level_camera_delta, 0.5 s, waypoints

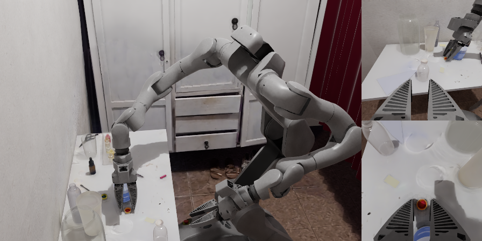R -223 1274 1220, 5 94 -34, -99 0 -15, 41. L 48 1161 1051, -83 55 1, 1 0 100, 41. Base. Camera 1299, 0 56 83, 100 0 0

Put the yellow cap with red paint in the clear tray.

R501506499501500500477 L500500500500500500501 B500500500
